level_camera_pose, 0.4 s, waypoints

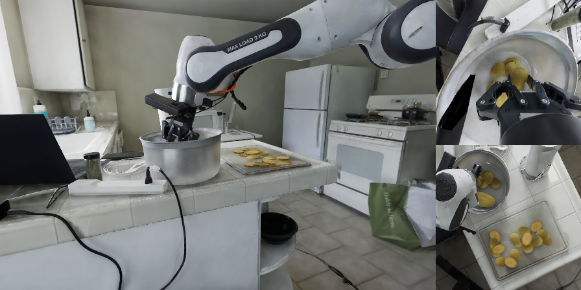R -142 170 683, -28 95 10, -78 -29 56, 47. Camera 243, -1 21 98, 100 3 0
R465543421472595510422471556047

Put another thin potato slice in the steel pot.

R461548421471595512425470558037
